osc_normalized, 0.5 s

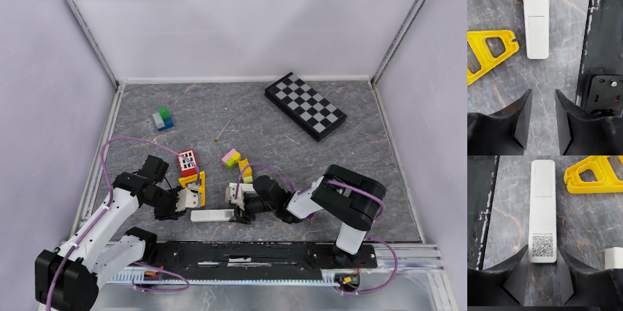R 134 46 20, -4 89 -46, 100 4 -1, 36. L 118 214 83, -1 -48 -87, -100 -2 2, 30. Camera -161 7 953, 49 3 -87, 1 -100 -3

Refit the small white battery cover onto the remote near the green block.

[0.002, 0.002, 0.000, -0.002, 0.000, -0.014, -0.33, -0.004, 0.004, 0.003, 0.003, -0.007, -0.001, 0.28]
